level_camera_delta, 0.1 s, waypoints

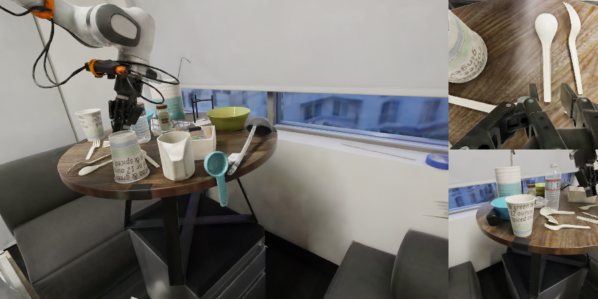R -327 187 643, -30 90 -31, -82 -7 57, 32. Camera 271, -3 38 92, 100 7 0

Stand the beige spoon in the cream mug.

R491531517496500493499
